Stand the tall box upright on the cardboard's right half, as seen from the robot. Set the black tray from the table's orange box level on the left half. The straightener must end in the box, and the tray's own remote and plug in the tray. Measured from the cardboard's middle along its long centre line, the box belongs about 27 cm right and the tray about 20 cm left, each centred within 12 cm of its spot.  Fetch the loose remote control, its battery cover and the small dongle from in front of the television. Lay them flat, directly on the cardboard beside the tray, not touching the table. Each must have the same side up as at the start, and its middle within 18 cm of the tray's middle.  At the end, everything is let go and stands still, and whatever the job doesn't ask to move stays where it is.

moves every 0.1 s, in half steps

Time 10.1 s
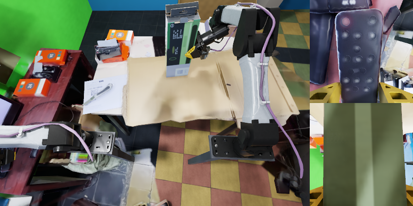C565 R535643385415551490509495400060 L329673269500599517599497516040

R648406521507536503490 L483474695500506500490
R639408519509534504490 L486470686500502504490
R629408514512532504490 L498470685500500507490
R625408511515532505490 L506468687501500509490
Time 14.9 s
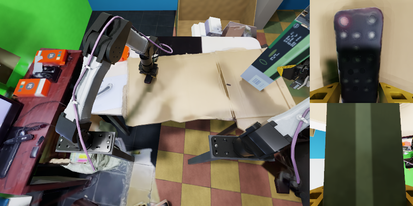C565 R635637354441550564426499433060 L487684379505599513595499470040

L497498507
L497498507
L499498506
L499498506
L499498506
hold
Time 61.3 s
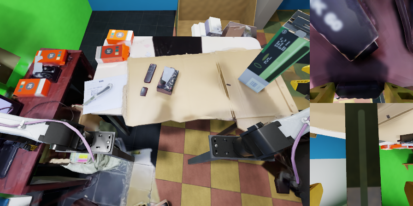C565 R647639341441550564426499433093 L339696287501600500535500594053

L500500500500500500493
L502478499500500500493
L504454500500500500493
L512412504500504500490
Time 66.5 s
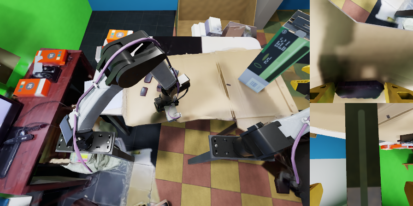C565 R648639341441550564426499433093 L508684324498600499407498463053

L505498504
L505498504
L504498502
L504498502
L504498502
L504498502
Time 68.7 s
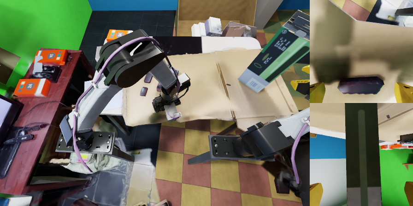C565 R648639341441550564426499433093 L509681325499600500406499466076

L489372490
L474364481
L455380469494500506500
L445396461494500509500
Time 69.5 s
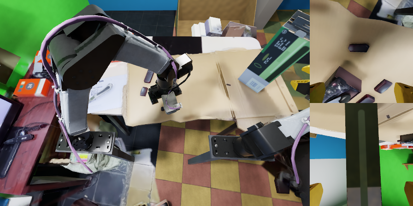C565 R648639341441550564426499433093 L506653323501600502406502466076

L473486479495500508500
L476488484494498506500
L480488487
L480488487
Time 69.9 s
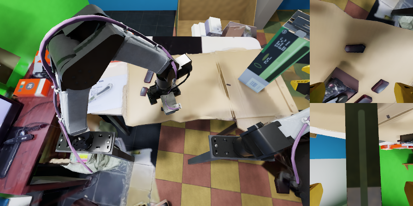C565 R648639341441550564426499433093 L504653322499600500406500466076

L484488486
L490490492
L496494498
hold
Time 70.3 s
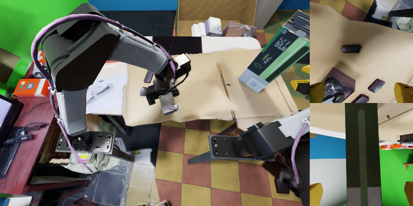C565 R648639341441550564426499433093 L503651321499600499406498466076

hold
hold
hold
hold
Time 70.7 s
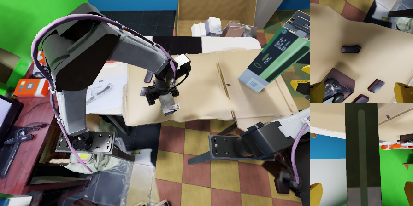C565 R648639341441550564426499433093 L503652321498600499406498466076

hold
hold
hold
hold
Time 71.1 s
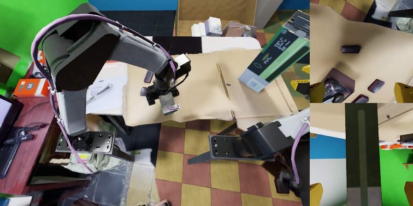C565 R648639341441550564426499433093 L503652321498600499406498466076

hold
hold
hold
hold
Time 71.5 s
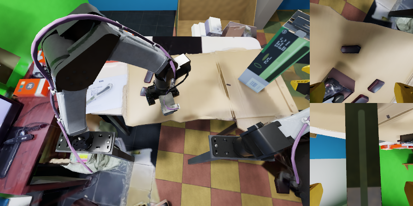C565 R648639341441550564426499433093 L503652321498600499406498466076

done
